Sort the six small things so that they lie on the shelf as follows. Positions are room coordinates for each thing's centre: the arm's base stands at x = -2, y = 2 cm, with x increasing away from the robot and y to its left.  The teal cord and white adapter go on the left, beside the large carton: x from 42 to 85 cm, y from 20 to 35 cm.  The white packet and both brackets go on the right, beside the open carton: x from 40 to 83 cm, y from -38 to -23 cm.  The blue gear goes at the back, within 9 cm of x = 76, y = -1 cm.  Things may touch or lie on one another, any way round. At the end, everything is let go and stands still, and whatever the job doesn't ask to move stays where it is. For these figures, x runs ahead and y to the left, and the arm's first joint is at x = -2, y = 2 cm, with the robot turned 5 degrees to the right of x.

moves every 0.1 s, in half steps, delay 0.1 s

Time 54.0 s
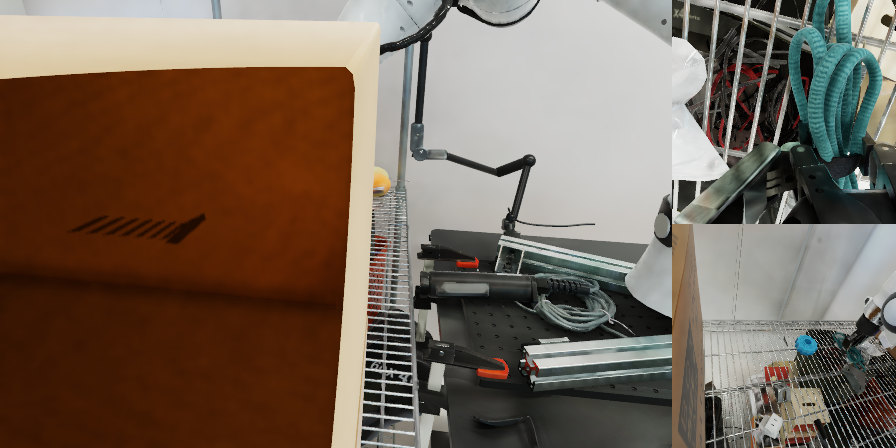C527 R456617435500600500511500401034e558492418

R498508501
R498508501
R500508500
R500508500
R500486500
R500464500
R499424492
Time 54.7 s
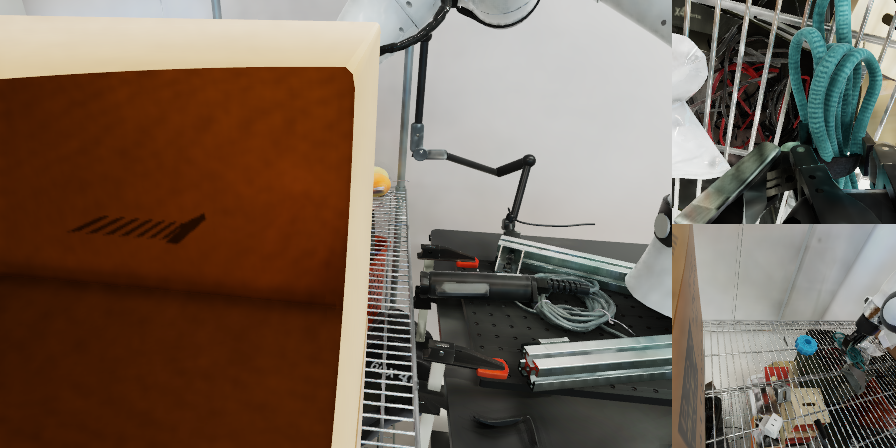C527 R455617435500600501511501401034e558491418

R500386485499502498490
R502376462499508498490
R508380439498512496490
R513412417498514496490
R518440404498514495490
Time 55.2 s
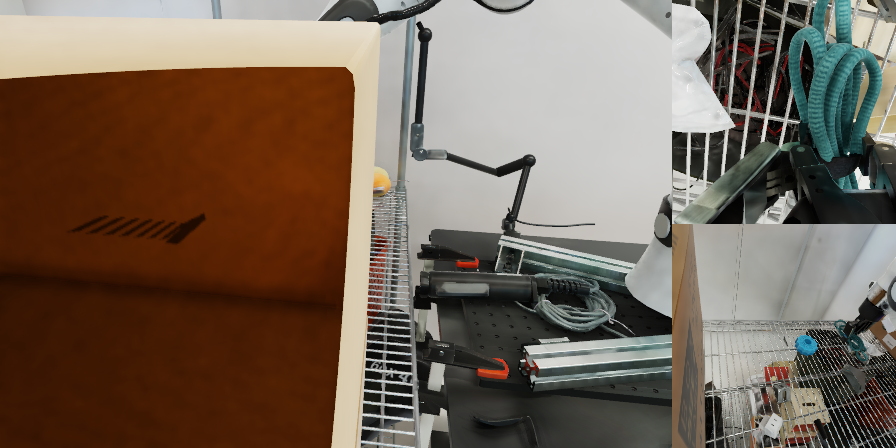C527 R450603431498600501507501400034e559486416

R518464395498514495490
R518474395498514495490
R516476399498516495490
R515474403498516496490
R513472407498516496490
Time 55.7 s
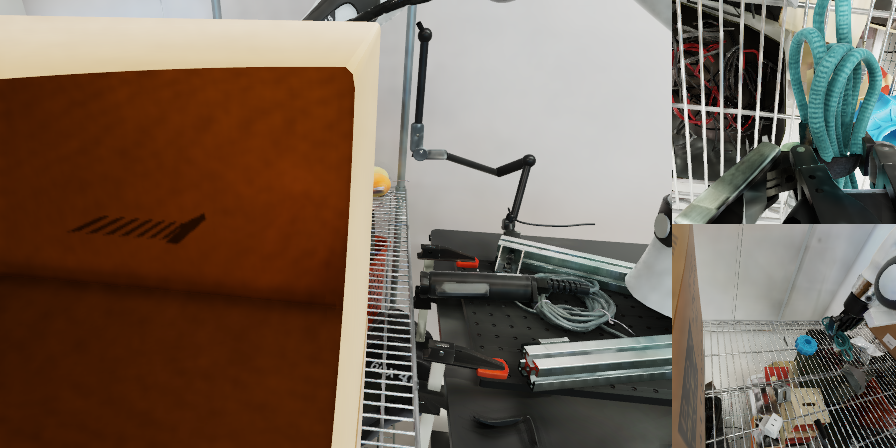C527 R448601412498600501499501400034e557483409

R513472408498516496490
R512472409498516496490
R510472410498516496490
R510472410500516496490
R506472412500518496490
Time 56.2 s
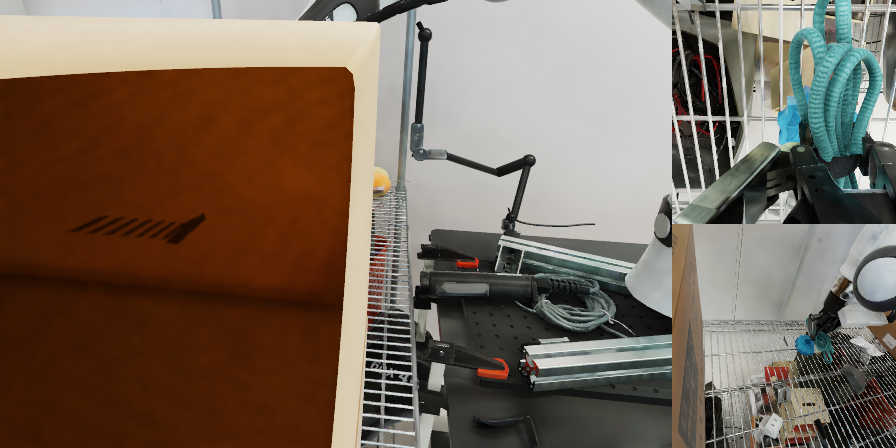C527 R446601393498600500489500401034e555482401

R504472412500518496490
R503474413500518496490
R501476414500516496490
R498478413500516496490
R495480412498516496490
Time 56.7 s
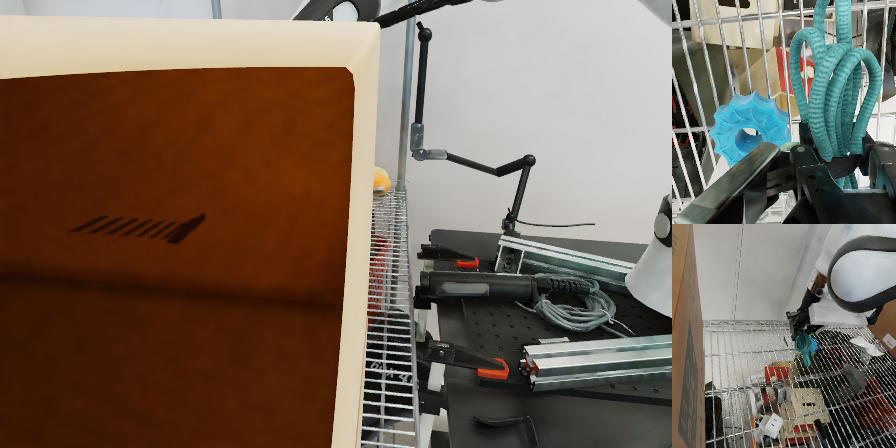C527 R444600375499600501480501402034e553483393

R493484411498518496490
R491488412498518496490
R489490413498518496490
R489500413498516496490
R487508414498516496490
